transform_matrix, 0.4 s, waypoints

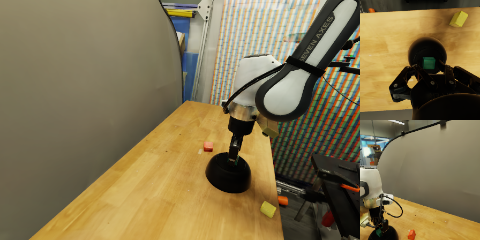R 491 -41 83, 0 0 -100, -3 100 0, 56. Camera 459 462 463, 40 -80 -45, -89 -46 3
matrix: -1.000 -0.026 -0.001 0.491 -0.026 1.000 0.003 -0.041 0.001 0.003 -1.000 0.083; gripper: 0.056

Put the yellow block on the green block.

matrix: -0.997 -0.074 0.001 0.482 -0.074 0.997 0.001 -0.034 -0.001 0.001 -1.000 0.116
